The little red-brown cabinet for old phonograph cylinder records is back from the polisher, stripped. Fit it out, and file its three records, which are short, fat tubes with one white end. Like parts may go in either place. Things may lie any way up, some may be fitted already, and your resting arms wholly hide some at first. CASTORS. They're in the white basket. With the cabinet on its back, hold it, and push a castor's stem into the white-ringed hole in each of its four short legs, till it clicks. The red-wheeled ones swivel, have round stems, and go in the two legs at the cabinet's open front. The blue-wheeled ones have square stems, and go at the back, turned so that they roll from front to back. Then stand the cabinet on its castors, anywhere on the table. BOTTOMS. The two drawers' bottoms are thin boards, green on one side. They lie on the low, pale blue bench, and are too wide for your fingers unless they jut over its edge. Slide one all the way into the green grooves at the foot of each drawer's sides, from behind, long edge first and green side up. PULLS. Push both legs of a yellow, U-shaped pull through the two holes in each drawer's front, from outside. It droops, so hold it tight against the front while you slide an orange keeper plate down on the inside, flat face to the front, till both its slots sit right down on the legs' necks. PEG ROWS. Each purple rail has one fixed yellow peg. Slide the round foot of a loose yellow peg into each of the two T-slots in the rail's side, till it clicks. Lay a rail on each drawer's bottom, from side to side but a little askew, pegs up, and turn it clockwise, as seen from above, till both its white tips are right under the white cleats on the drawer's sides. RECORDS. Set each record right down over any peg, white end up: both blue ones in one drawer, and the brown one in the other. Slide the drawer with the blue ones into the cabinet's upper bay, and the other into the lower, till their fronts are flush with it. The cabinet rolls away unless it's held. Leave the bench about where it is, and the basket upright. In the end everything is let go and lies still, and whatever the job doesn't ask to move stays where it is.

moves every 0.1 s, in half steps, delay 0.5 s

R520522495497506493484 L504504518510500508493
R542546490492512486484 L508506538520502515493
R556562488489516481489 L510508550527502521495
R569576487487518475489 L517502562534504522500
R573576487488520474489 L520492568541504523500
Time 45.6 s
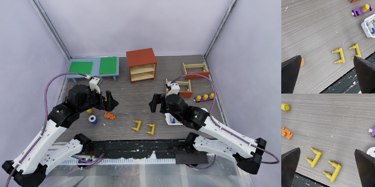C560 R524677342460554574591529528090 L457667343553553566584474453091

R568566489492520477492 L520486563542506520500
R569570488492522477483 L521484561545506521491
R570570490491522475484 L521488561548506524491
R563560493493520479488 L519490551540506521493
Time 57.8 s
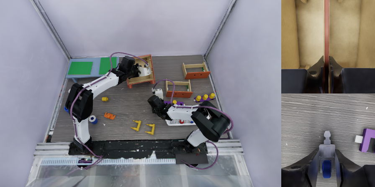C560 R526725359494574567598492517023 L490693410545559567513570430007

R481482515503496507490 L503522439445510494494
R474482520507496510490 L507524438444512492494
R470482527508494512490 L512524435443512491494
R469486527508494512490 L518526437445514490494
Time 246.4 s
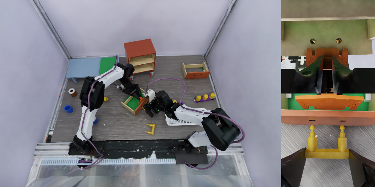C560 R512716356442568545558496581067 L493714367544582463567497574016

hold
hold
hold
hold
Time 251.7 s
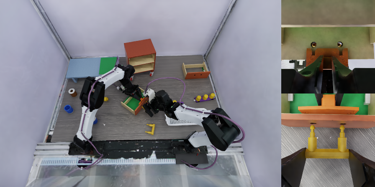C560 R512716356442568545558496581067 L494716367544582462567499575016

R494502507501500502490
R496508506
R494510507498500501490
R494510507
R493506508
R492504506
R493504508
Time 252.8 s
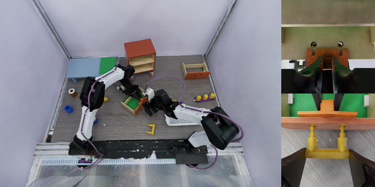C560 R511715357441567545558496581067 L494716367544582462567499575016

R495502504
R496502502
hold
hold
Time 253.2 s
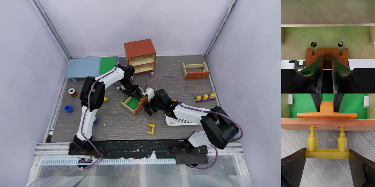C560 R510715357441568545558496581067 L494716367544582462567499575016

hold
R497500503
R493500508
R489500509
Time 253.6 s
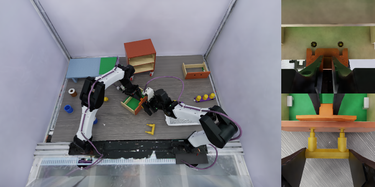C560 R510715358441567545558497581067 L494716367544582462567499575016

R487500510
R488500508
R487500506
R493500503
R496500502
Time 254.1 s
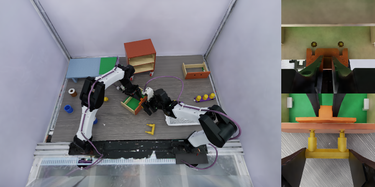C560 R509716359441567545558497581067 L494716366544582462567499575016

hold
hold
hold
hold
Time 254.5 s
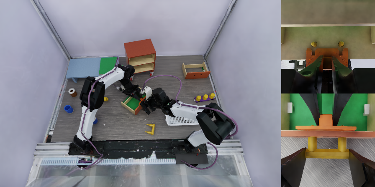C560 R507716360441567545558497581067 L494716366544582462567499575016

hold
hold
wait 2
R496498502503500503490 L504500498
R494494505505500506490 L504502498499502498490
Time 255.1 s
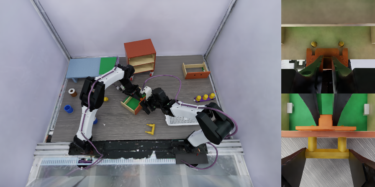C560 R507716360441567545558497581067 L493716367544582462566499575016

R493490508509500509490 L504504500
R490488511509500511490 L503506501
R492490510509500511490 L503508503
R494492507509500511490 L505510502
R495494504509500511490 L506514499
R497494503507500510490 L506518499
R497494503506500508490 L506524499499500498490
R499494503505500506490 L506530499
R499494503505500506490 L506536499
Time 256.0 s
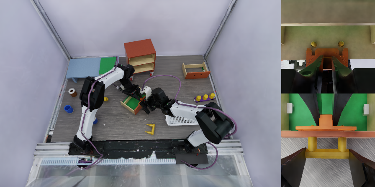C560 R507716361441567546559497581067 L493716367543582463566499575016

R499494503505500506490 L505540496497502499490
R499494503505500506490 L500546491495502502490
R499494503502500505490 L500548489493502503490
R498494501 L501546488493502503490
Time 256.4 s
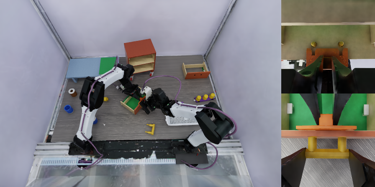C560 R507716361440565546559496581067 L493716368543582463566498575016

R498494501 L501546488493502503490
R500494500 L501546488493500503490
R500494500 L501546487493500503490
R500494500 L501546487493500503490
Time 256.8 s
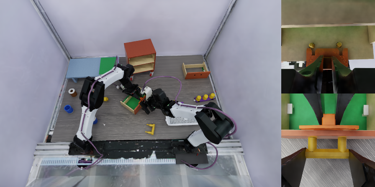C560 R507716361440564547559496581067 L493716368544583465566497575016

R500494500 L501538487493502503490
R498494501 L502528490492502501490
R498494501 L503516492
R498494501 L501514493
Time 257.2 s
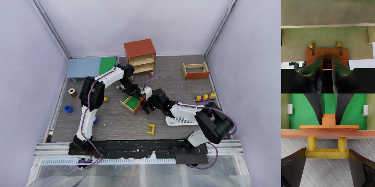C560 R507716361439564547559496581067 L493717368544583465566496575016

R498494501 L501514493
R498496501 L501514493
R498496501 L501514493
R498496501 L501514493
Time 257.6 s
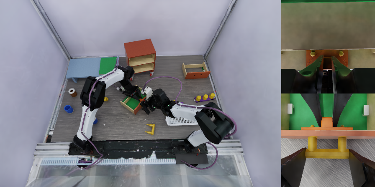C560 R507716361439563547559496581067 L493720368544582464566498575015

R498496501 L501514493
R498496501 L501514493
R498496501 L501514493
R498496501 L501514493
R499496503 L502514495
R499496503 L499516494497502503490
R499496503 L498520495498502505490
R499496503 L498522495498502505490
R499496503 L498524495496502506490
R498496501 L498524495496502506490
R498496501 L498524495498502505490
R496496502 L498524495498502505490
R497496503 L498524495499502507490
R497496503 L498524495499502507490
R497496503 L498524495499502507490
R496496502 L498524495499502507490
R497496503 L498524495499502507490
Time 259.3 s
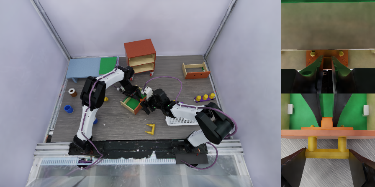C560 R507716361439564547559497581067 L493720367544582463566498575015

R499496503 L498524495499502507490
R499496503 L498524495499502507490
R496496502 L498524495499502507490
R496496502 L498524495499502507490
R496496502 L498524495499502507490
R497500499 L498510501498500505490
R498504495 L499496507499500503490
R498502495 L499496507499500503530
R498504495 L499496507499500503530
R498504495 L499496507501500502528
R498504496 L501492506
R498504496 L500494504
R498504496 L500494504
R498504496 L500494504
R501506497 L488490508
R503506497 L479484512502502499500
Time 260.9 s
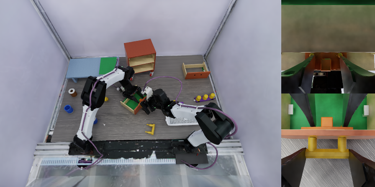C560 R507716360438563547559497581067 L493721368544581462566499575044

R504506498 L471476513
R505508498 L464474512499500498500
R507510497498500495490 L468476508
R511514495495500494490 L474472510
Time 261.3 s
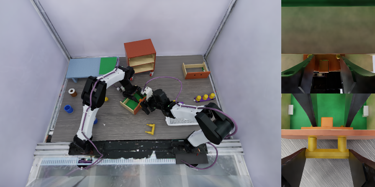C560 R506716360438562547559497581067 L493721368543582462566500575045

R513516494494500492490 L479468512
R513516494494500492490 L482464515
R513516494494500492490 L483466516504498498500
R513514494495500494490 L481470517
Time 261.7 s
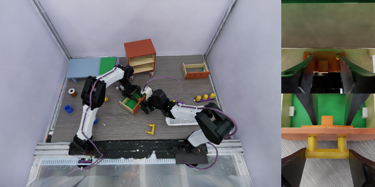C560 R505714361436560548558497581067 L491720369543582462567500574045

R511512495495500494490 L481470517504496498500
R507508497 L481472517504496498500
R504506498 L481478515504496498500
L480482514504496498500
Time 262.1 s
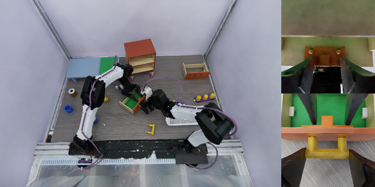C560 R505715360436560548558497581067 L491717369542582461568500574045

L482482515504496498500
L482482515504496498500
L482482515504496498500
L484484514505496498500
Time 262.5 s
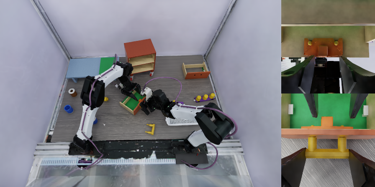C560 R506716360437562547558497582067 L491715370543582461568500574045

L491484509
L497484503
L502486499
L504486498
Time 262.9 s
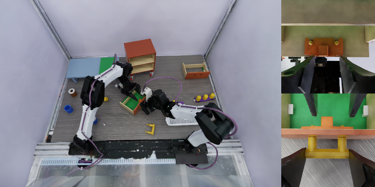C560 R506716360438563547558497582067 L490715370543582461567501574045

L503492497
hold
L501506497
L501510497
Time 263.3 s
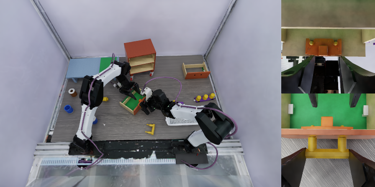C560 R506716360438563547558497582067 L488714372544582462566500575045

L501510497
L501510497
L501508497
L502506499
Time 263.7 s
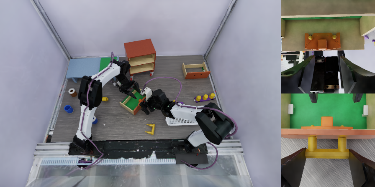C560 R506716360438563547558497582067 L488712372545582464566497575045

L500504500
L500506500
L500504500
L494482496496502502500
L489458494496504502500
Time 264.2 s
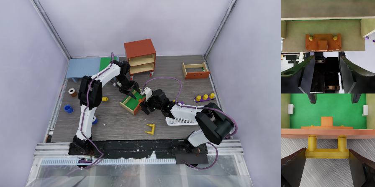C560 R506716360438563547558497582067 L488712372544582464566497575045

L483446497505514498495
L480440500516524493495
L473458499526534488491
L464470499531540486494
L461476502536542484491
L458476504540544482494
L459480501542546481491
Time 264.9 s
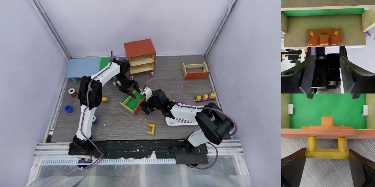C560 R506716360438563547558497582067 L488709371544582463568496573042

L461486502542548481494
L464490503544548480489
L462492504544548480492
L462492504545548482490
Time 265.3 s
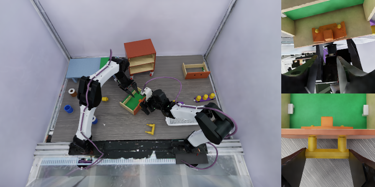C560 R506716360438563547558497582067 L485706371543583465579484558032

L464488508546548481494
L465488509546546479492
L465488509544546480495
L465490509544546480495
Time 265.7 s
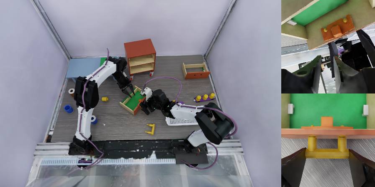C560 R506716360438563547558497582067 L481705370543585469588468536020

L467490509544546480500
L468492508544546480500
L469490510543546478500
L473492514543546478500
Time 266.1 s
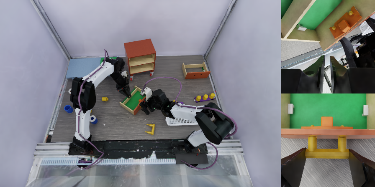C560 R506716360438563547558497582067 L478705369544586473590457510009

L475494518543546478500
L480496520540546477500
L486496522539546476500
L489496525541546475500
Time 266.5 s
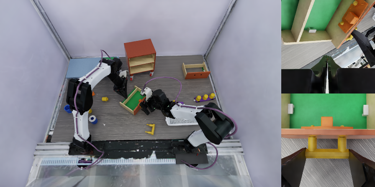C560 R506716360438563547558497582067 L474705368545586478585451483003

L490498526541546475500
L494498529541546475500
L495498533540546473500
L499502536540546473500
